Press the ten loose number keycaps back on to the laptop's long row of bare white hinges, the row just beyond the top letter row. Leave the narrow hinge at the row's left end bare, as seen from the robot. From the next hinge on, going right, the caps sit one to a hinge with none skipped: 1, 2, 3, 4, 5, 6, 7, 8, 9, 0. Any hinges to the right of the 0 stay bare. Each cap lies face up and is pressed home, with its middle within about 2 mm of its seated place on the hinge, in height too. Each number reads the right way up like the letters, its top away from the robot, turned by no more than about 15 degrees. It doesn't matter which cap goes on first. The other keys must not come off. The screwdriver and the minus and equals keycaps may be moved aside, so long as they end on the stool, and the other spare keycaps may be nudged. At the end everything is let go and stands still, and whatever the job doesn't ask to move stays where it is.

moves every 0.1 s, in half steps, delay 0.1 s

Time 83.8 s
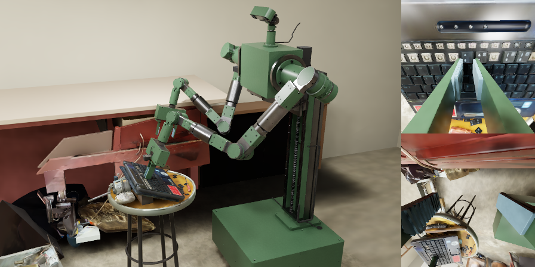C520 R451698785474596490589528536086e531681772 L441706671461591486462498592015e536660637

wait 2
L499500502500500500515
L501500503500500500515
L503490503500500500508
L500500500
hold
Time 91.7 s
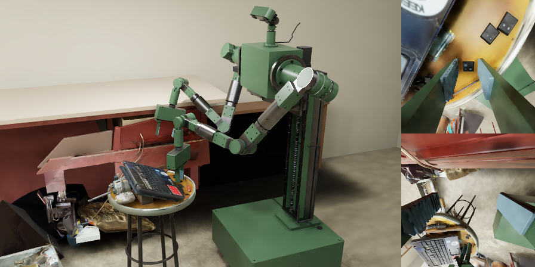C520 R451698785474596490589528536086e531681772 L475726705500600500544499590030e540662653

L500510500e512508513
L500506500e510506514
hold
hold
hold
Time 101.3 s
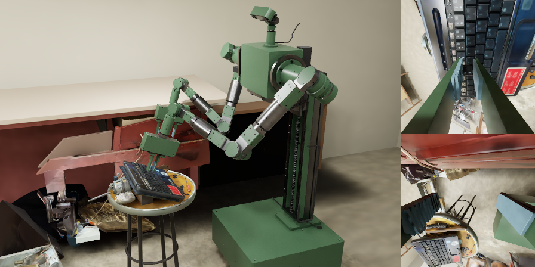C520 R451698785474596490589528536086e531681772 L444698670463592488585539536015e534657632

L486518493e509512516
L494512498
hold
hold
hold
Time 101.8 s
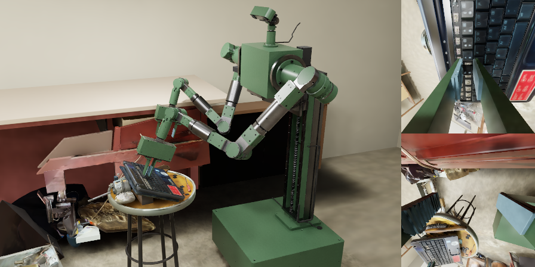C520 R451698785474596490589528536086e531681772 L441701668462592487584540536015e534658633

L498506499
L498510499499500502490
L498512499
L497512497
L495510496
L496510499
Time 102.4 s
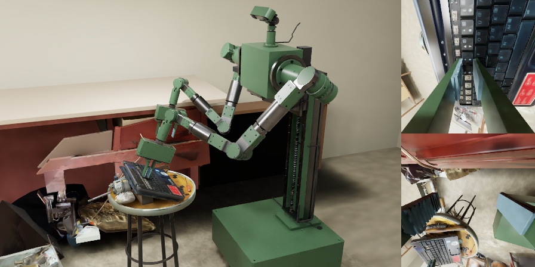C520 R451698785474596490589528536086e531681772 L440703667461591487584541536015e535659634

L496510501e505506510
L496508501e505506510
L498504499
hold
hold
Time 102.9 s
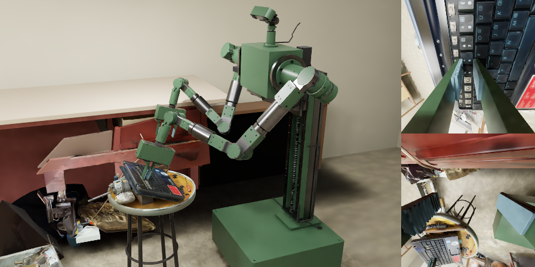C520 R451698785474596490589528536086e531681772 L439705667462591487584541536015e536659634

hold
L499500502500500500514
L500500500500500500512
L504490501
L509482503
L519472507502494501500
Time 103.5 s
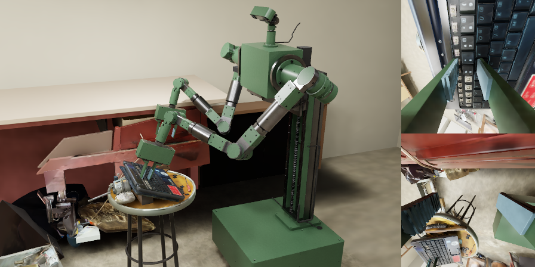C520 R451698785474596490589528536086e531681772 L439704667461591486584541536028e536659635

L528464512504488501500
L534480519511470504500
L538500524517454506500
L550514533521442507500
L557518536523430508500
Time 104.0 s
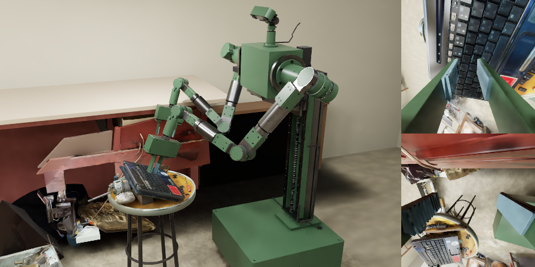C520 R451698785474596490589528536086e531681772 L448699672462591485568539563028e540664641

L560522539525426507500
L562522541526426510500e545530552
L562520540526426510500e544526544
L561520537525428507500
L560520539525428507500
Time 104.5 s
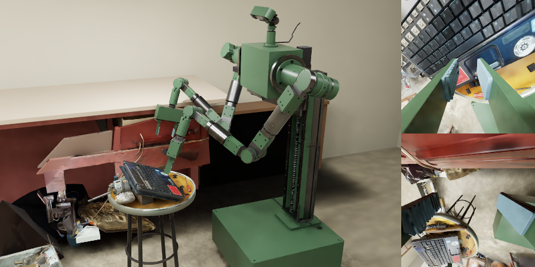C520 R451698785474596490589528536086e531681772 L464704681466592481503521598028e553672656

L560522539524428509500
L548538532521442507500e538518518
L538552524518454504500e528518493
L520560509508474503500
L509566505504490501500
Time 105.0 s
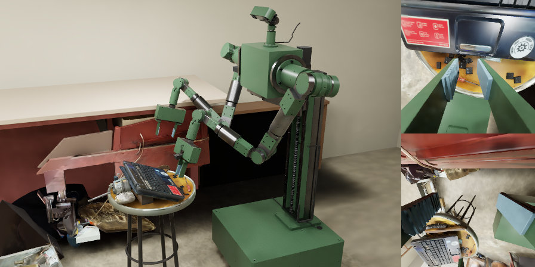C520 R451698785474596490589528536086e531681772 L476714689470594482450501586028e564677665

L502548501e503510475
L501528498e489504471
L499512497
hold
hold
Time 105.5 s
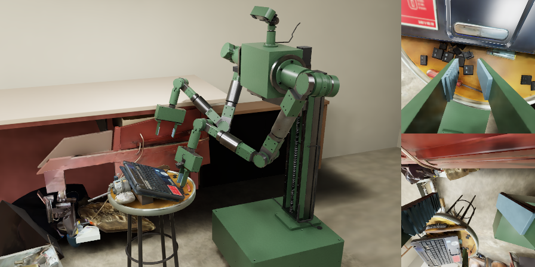C520 R451698785474596490589528536086e531681772 L477723690471594482447500585028e566679662

hold
L501506503
L505512504500504500500
L503512503
L502512501
L502510501e493500483
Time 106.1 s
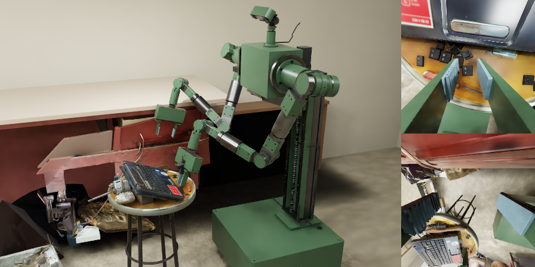C520 R451698785474596490589528536086e531681772 L477725690470594483448499586028e566680661

L502510501e492500482
L499506497
hold
hold
hold
L500502500500500500481
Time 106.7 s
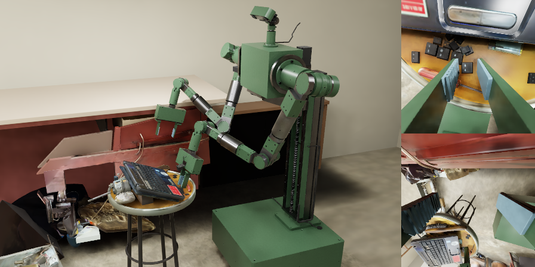C520 R451698785474596490589528536086e531681772 L478727691471594483448499586028e566680659

L500502500500500500481
L501504496498502499493
L500498500500502500494
L500500500500500500494
L501492498
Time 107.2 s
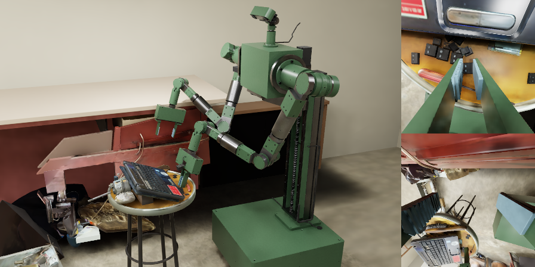C520 R451698785474596490589528536086e531681772 L478727691470594483449499586015e565680659

L500480500
L498458499
L496438499
L483426488498502506490
L471420475496504511490
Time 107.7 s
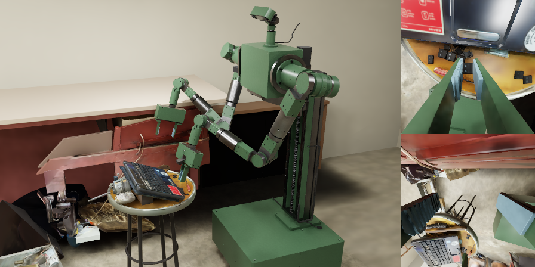C520 R451698785474596490589528536086e531681772 L477717690470594482449500586015e563679659

L445432452491506520490
L426448435489508526490
L418456426488510528490
L413458422485510531490
L423464430486508527490
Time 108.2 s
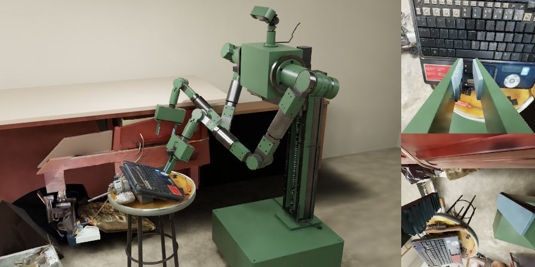C520 R451698785474596490589528536086e531681772 L458700673447582477456498590015e557677647

L433470439490508522490
L446492455492506516490
L458514468494504511490e510506491
L475520482e512508507
L488522491
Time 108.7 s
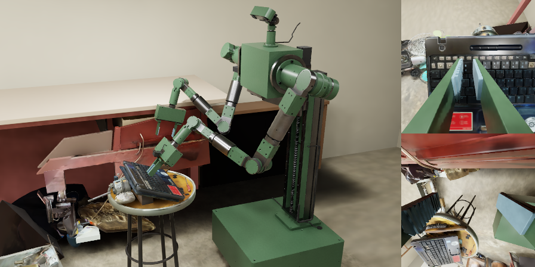C520 R451698785474596490589528536086e531681772 L444698662435572474461498592015e555676637

L494510498
hold
hold
hold
L497504501
L495508502
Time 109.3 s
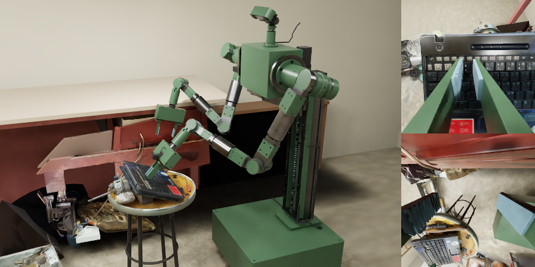C520 R451698785474596490589528536086e531681772 L443700662435572474462498592015e556677637

L494510500
L494510498
L496510499
L496510499e508504507
L496508499e507506509
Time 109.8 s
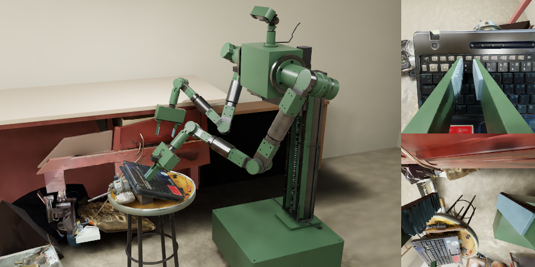C520 R451698785474596490589528536086e531681772 L442703661435572474461498592015e556677638

L498508499
L500504500
hold
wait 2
L500500500502500501517
L500500500502500501517
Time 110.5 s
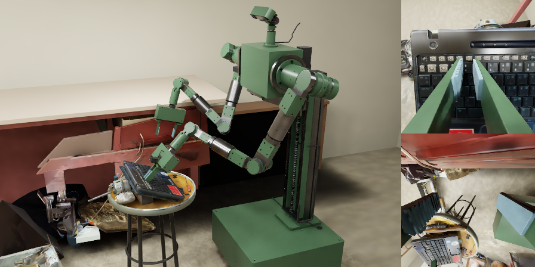C520 R451698785474596490589528536086e531681772 L441703661435571474461498592019e556677639

L503490503500500500508
L509480505
L525472513
L538466524503502497500
L556492544507504492500
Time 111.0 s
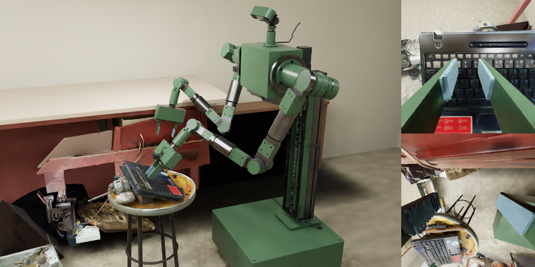C520 R451698785474596490589528536086e531681772 L445699663435572475461498592031e558678640

L570518559509504488500
L585530576510506484500
L597536584511506483500e560524562
L586550574510504484500e564524557
L570558564509504488500
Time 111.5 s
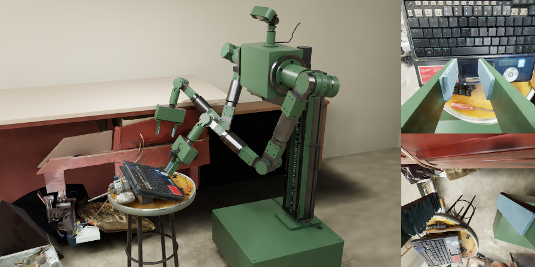C520 R451698785474596490589528536086e531681772 L468706684445582486466494594031e569683650

L544568537505502493500
L520576516503500497500
L509556505
L502534501e521504512
L498514499e514502516
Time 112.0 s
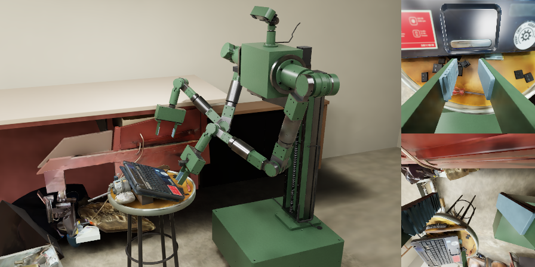C520 R451698785474596490589528536086e531681772 L474721689448584488466493594031e577686653

hold
hold
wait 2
L502506501
L503514503
L502516505
